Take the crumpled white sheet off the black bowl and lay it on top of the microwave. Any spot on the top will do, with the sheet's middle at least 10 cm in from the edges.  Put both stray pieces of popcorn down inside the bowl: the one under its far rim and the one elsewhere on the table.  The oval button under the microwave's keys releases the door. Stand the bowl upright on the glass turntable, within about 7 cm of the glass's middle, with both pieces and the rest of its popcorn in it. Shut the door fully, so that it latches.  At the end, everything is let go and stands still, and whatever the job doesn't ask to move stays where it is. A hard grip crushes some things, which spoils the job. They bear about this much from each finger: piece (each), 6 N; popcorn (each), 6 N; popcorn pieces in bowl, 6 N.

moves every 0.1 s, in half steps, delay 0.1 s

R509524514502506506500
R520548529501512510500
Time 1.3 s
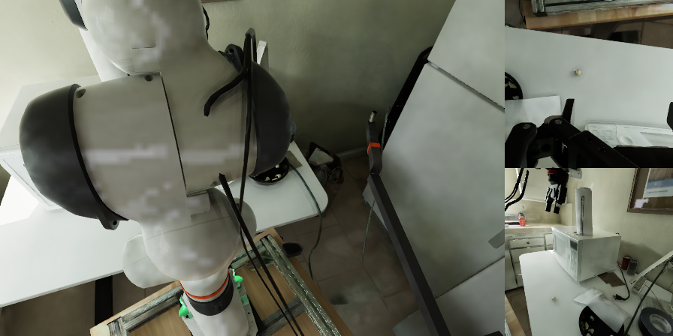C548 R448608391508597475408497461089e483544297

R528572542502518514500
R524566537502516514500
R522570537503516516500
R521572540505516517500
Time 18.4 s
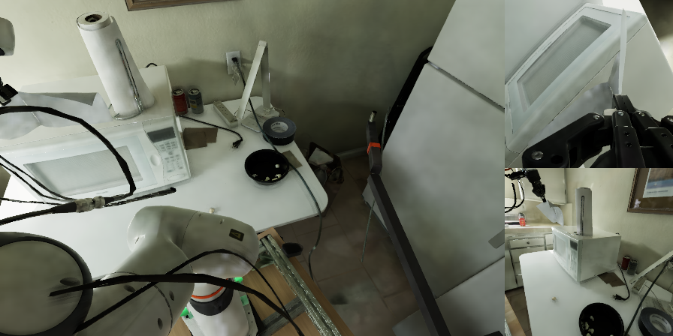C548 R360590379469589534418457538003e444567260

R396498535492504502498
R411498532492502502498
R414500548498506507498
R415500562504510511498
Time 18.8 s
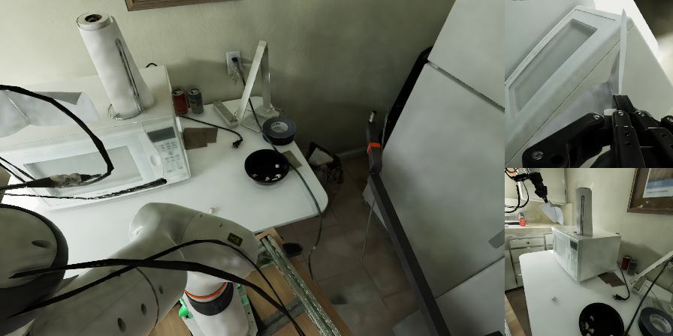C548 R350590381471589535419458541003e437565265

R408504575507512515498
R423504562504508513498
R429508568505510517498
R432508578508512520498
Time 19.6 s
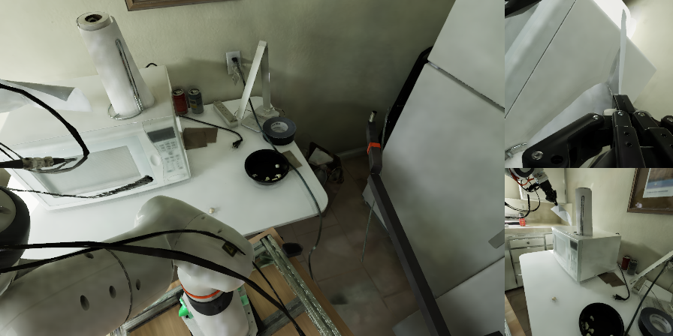C548 R335593401469580551432443547003e425568273

R449518600521520521498
R449520600523522520498
R453520596522520518498
R455534591522520516498
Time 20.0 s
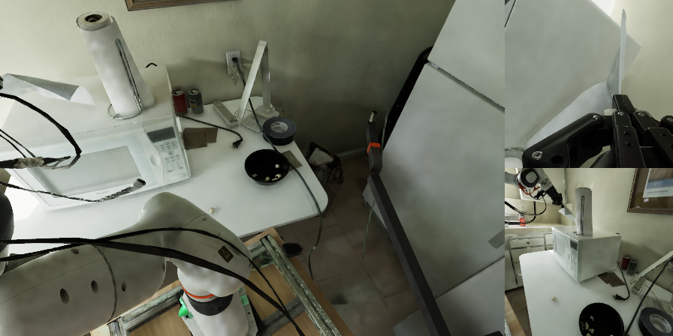C548 R330597414469571563442433547003e417573277

R458550586522520516498
R461552575521518514498
R469566556516512512498
R474576537511508509498
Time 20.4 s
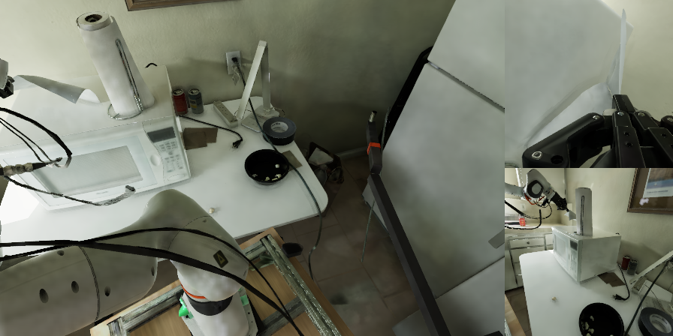C548 R327603423473563572449427545003e410581280

R480566523507504510498
R489568512505502509498
R493566504503502510498
R496564501500500508498
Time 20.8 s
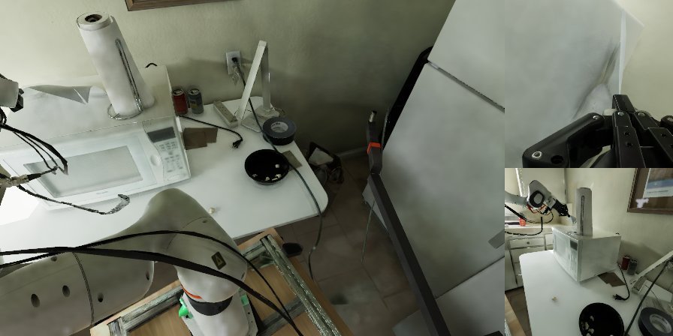C548 R325616426475559577452424543003e405589280

R496546499499500509498
R495542497496500508498
R496542495496498508498
R496544493494498508498
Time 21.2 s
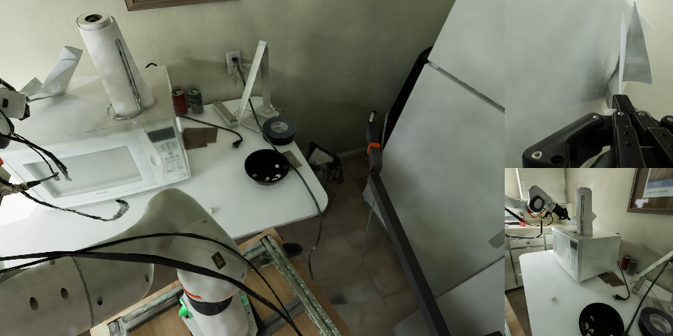C548 R326621427476557578452423541003e404592278

R496548493494498508498
R496550493492498507498
R496552493492498507498
R496552493491498505498
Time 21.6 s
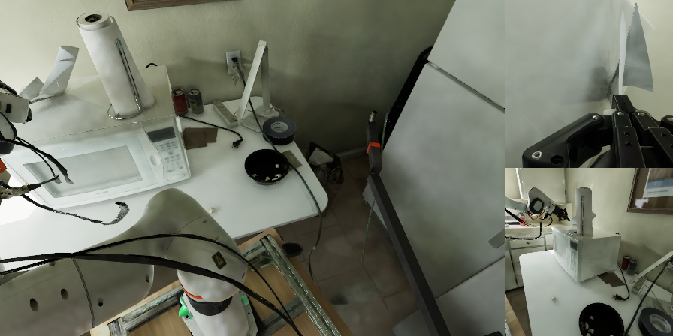C548 R326623426475556579453421540003e404593278

R498552494491498505498
R498550494491498505498
R499544496491498505536
R497538497491498505535
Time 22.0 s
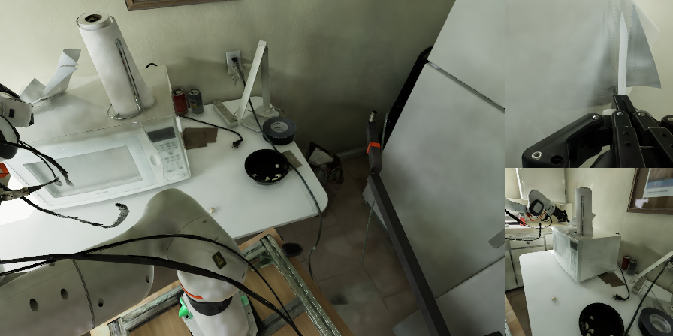C548 R326626425474556579454421541004e404594277

R497532497493498504533
R493518498495498504523
R489510499495498506513
R489508499495498506500
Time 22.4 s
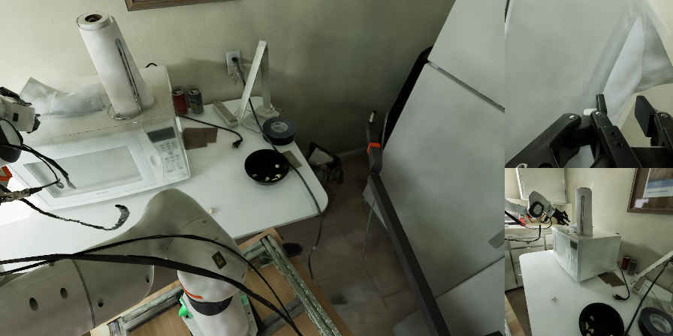C548 R327630425475557578453422542037e404594277

R489506499495498506500
R492504500
R492502502
R492500502
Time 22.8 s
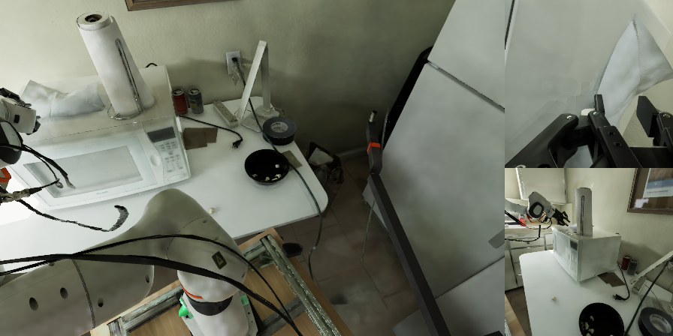C548 R326631425474558577455422543039e404594277

R495498504
R495498504
R495498504
R496498501
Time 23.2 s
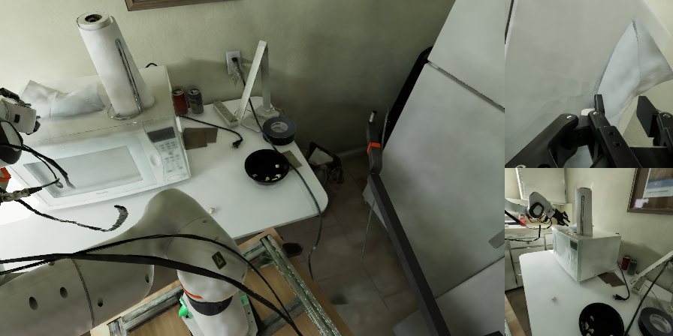C548 R326631425474558577455422543039e404594277

hold
hold
hold
hold
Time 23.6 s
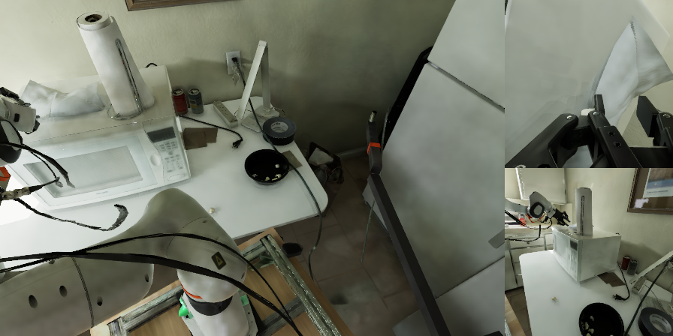C548 R325631425473558577455422543039e403594278

hold
hold
hold
hold
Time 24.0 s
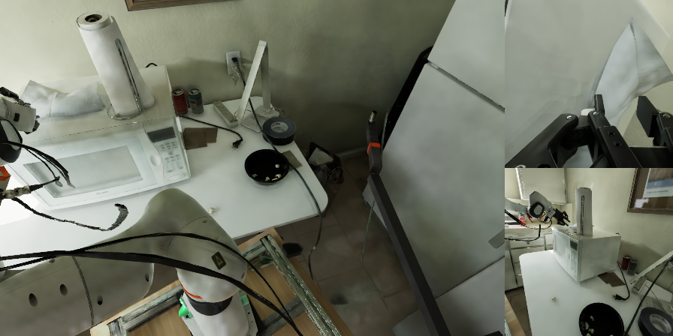C548 R325631425473558577455422543039e404593277

hold
R513492473499498498500
R525486446
R538478421499496498500
R539480429
R559486434494488500500
R578492440487478500500
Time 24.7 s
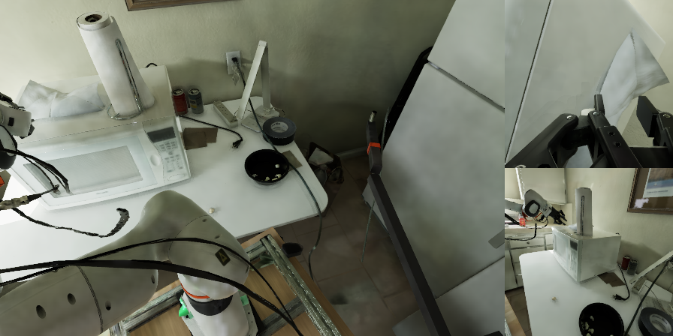C548 R326629416471558576454422542039e409590272

R581494452485476500500
R591500451479468500500
R593506448475462499500
R574512456477470501500
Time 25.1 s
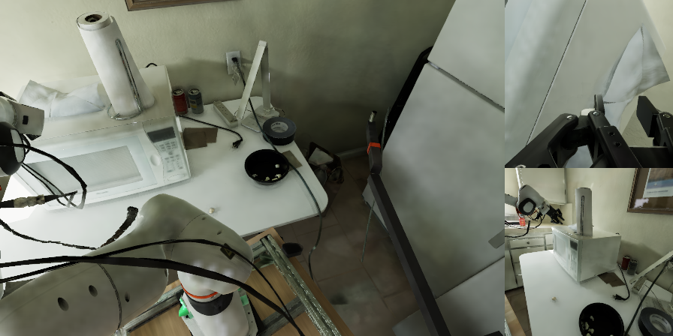C548 R336626411463561570448424538039e419578269

R575518452473466500462
R576518449475462499462
R562514458479468500465
R567520452477466499476
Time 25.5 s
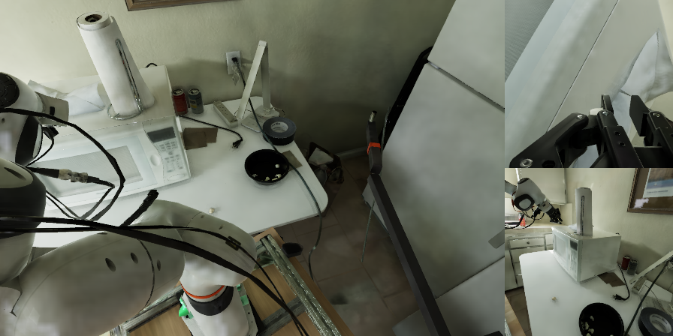C548 R347626406453567558441428536020e434562274

R571522451476464497486
R564516455480470498500
R570514457483470499500
R576518455485470498500
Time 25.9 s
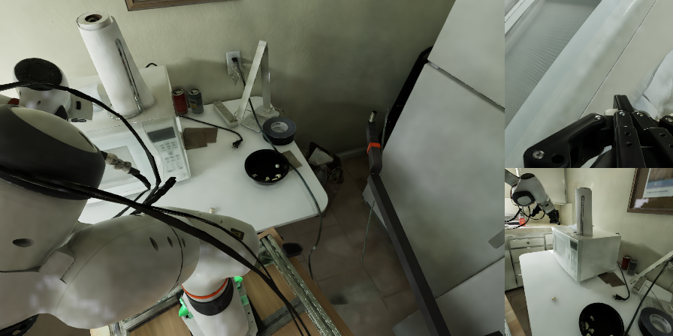C548 R356629402447572544435432533000e446553278

R584518455485472498500
R589524462485476500500
R590528466487482500500
R593532469490484501500
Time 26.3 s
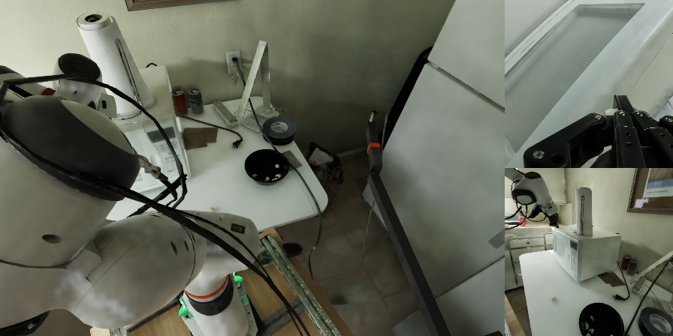C548 R369634398442576529429436528000e453551279

R566518471494490502500
R564522476497496503500
R561526481497500505500
R571538484498504507500
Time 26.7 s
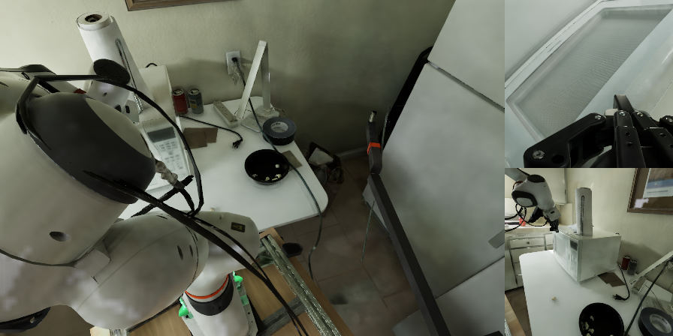C548 R379641398442578524427437527000e456550280

R557524487498504507500
R555528494500508508500e518502490
R553534502502510508500e515496502
R559546509503514510500
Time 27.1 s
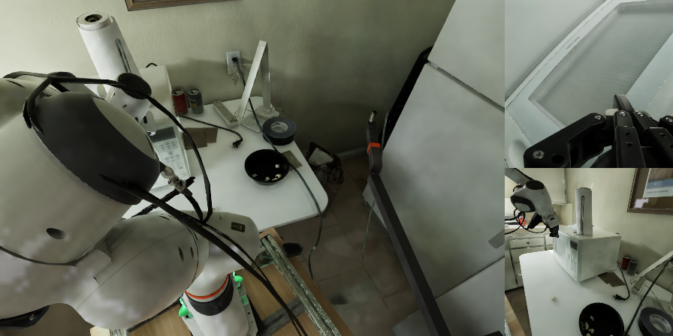C548 R388648398441577525429436529000e456549280

R548536506502512508500
R549540510502512508500
R550542514502514508500
R557550520503518510500
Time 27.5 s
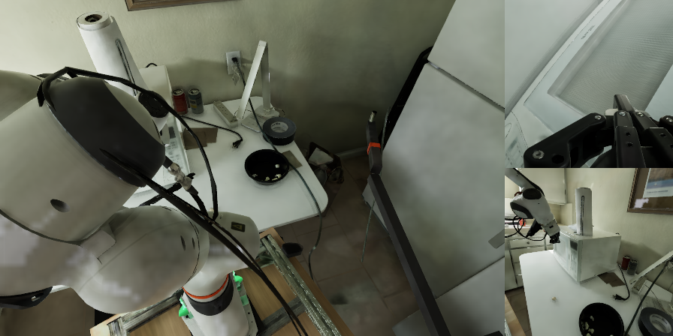C548 R395656399441575529432434533000e457548285

R545536517502514508500
R548540521502514508500
R552542526504516507500
R559550528505518509500
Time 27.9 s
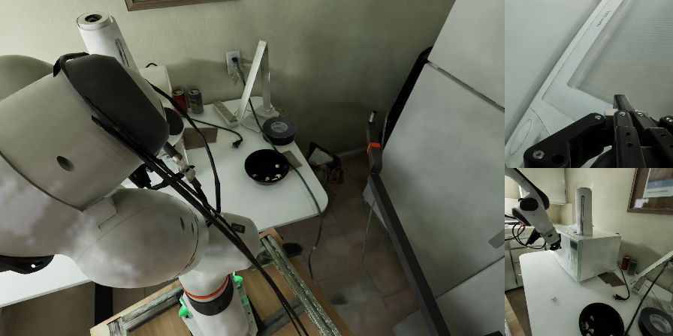C548 R401663401441574533436433537000e456546291

R545538524504514507500
R545542524504514507500
R546544526504514507500
R553552530506518506500
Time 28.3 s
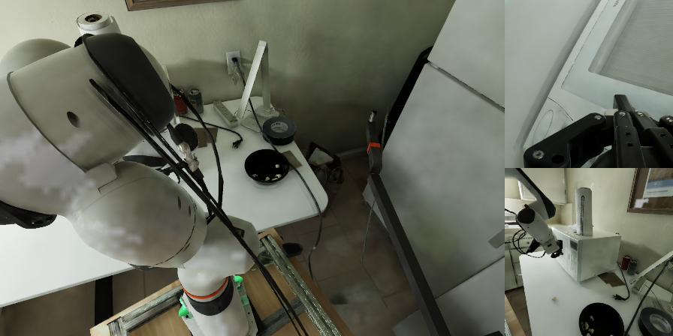C548 R410673404442571539441430541000e456544302

R542536527504514507500
R542540529504514507500
R542542533507514508500
R548546540509516510500
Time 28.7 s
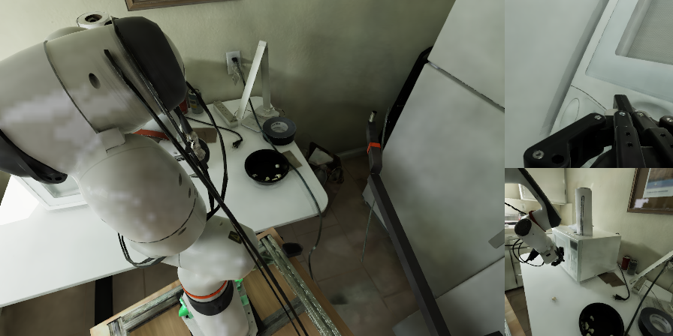C548 R418682405445571544445429544000e457543313

R534532535507514510500
R531540540508514512500
R531546547510514512500
R534550550510516512500
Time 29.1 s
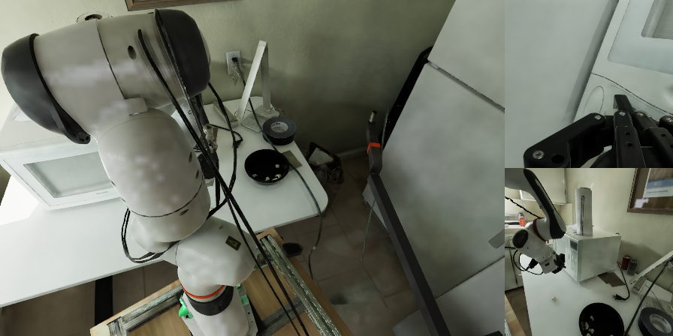C548 R425690407447569548448428546000e462544327

R531542547509514510500
R519540547507512508500
R506536546506510506500
R499530544508508506500
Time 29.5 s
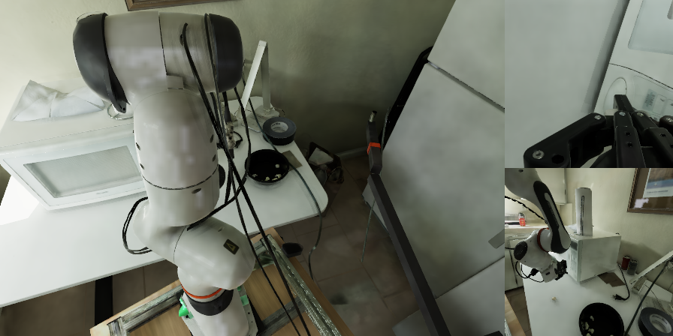C548 R428699410447568551452426548000e471547342

R499524542508508506500e521526554
R502518539508506504500e511522541
R502512535508506504500
R500504534509506503500
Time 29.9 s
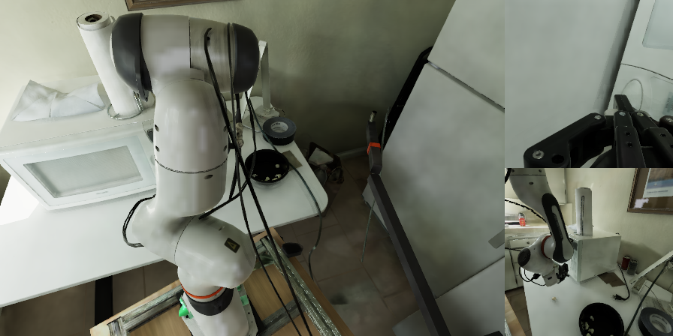C548 R427705412447567552454426549000e476552352

R502500535509506503500
R504500534509506501500
R504500534509506501500
R506494532509506501500
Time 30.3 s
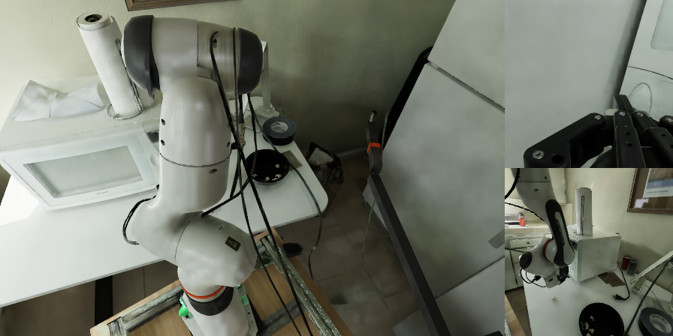C548 R426708413447567552455426549000e478554356

R507490529509506501500
R509484529509506501500
R509482529509506501500
R509480529509504501500
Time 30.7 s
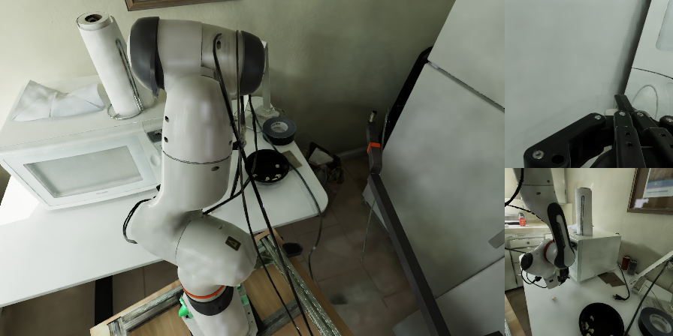C548 R426709413447567552455426549000e479556358

R511480528509504501500
R510480524509504501500
R509482514506502500500
R506486506
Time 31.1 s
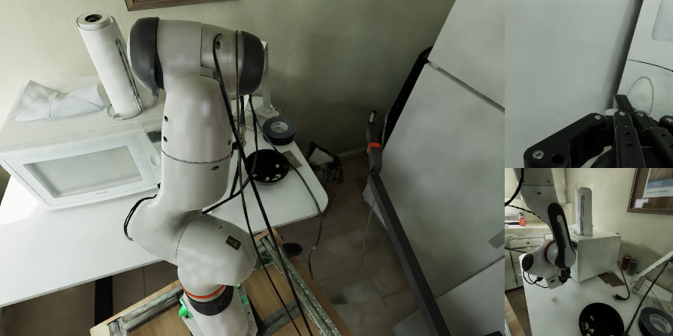C548 R426709416447565555456424548000e478556358

R503488501
R501490497
R500494494
R501498491
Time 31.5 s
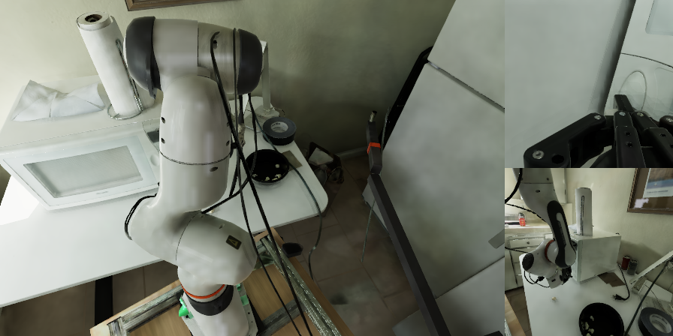C548 R427707418448564556456423546000e478555357

R501500491
R501502496
hold
hold
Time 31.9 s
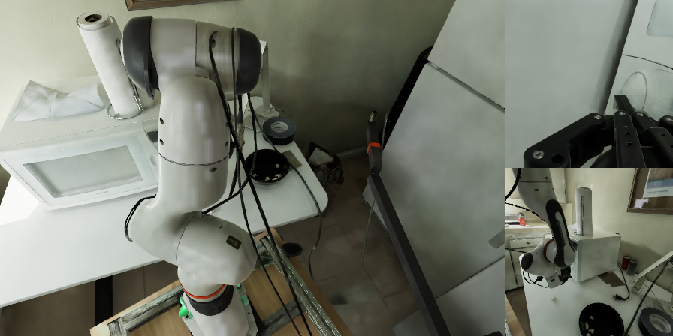C548 R427707416448564556455424546000e477555356

hold
R495502510
R491502519
R487504527
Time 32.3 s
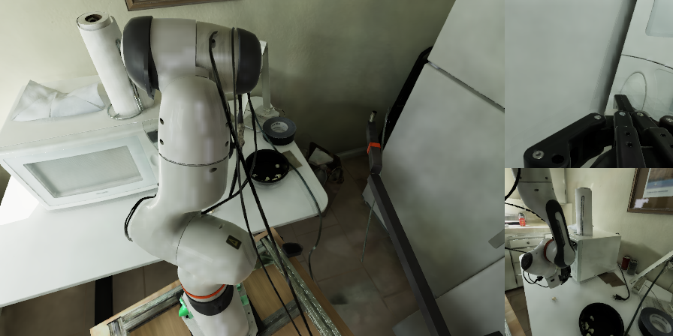C548 R427707417448564556456423547000e477555356

R484506530
R484508528
R485514526
R486518523
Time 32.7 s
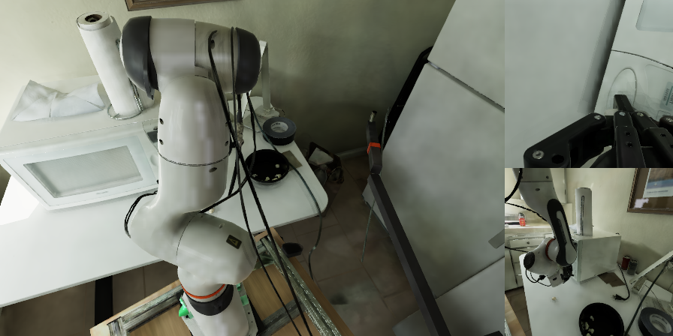C548 R426705420448563557457422546000e477555357

R484518528
R482518531
R484518528
R484518528
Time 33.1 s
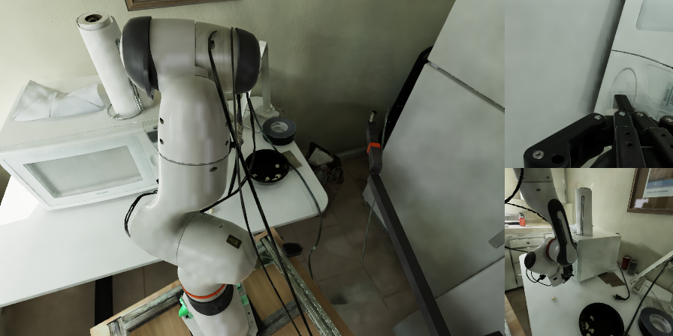C548 R426706420448563557456423546000e477555357

R486516528
R486516528e498518528
R486514528
R486514528
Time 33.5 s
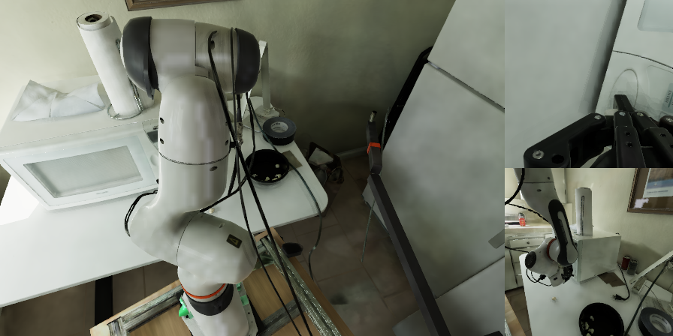C548 R425706420448564557456423546000e477555357

R487510527
R489508526
R491506524
R493504523
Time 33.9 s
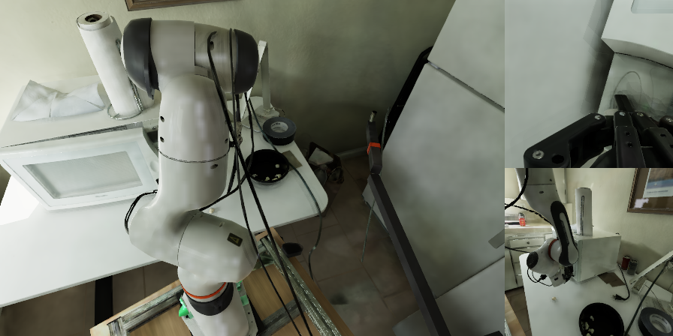C548 R425707421448565556456424547000e476556359

R493500519
R495496516
R496494514
R498494513
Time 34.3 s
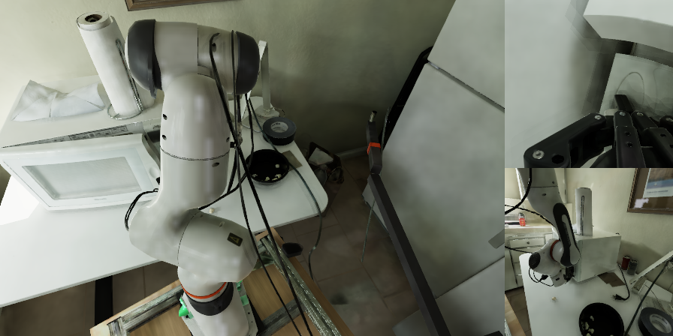C548 R424709422448565555456424548000e476557360

R498494513
R498494513
R498494513
R498494513
R498494513
R498494513
R498494513
R498494513
R509466481501492496500
R520438450499486490500
R521404447494474481500
R524372451494464473500
